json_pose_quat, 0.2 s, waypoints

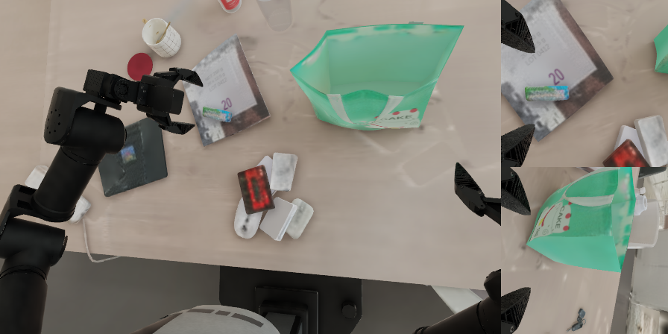R 381 -441 216, 76 32 -57, 39 -92 1, 92. L 514 136 116, 7 -34 -94, -95 26 -17, 92. Camera 297 -200 851, 8 26 -96, 2 -96 -26
{"right": {"position": [0.381, -0.441, 0.216], "rotation": [0.090, -0.868, -0.178, -0.455], "gripper": 0.092}, "left": {"position": [0.514, 0.136, 0.116], "rotation": [0.072, 0.585, -0.791, 0.161], "gripper": 0.092}}

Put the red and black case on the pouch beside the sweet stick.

{"left": {"position": [0.463, 0.077, 0.107], "rotation": [0.104, 0.485, -0.858, 0.131]}}
